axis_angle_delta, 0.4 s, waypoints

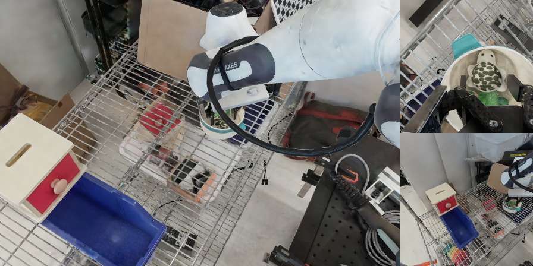R 648 -108 33, -8 7 -99, 64 77 1, 63. Camera 393 402 847, 29 -45 -84, -84 -54 0

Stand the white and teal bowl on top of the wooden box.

position: 0.0 -0.7 6.2; rotation: -0.32 0.54 -0.78 0.3; gripper: 6.3
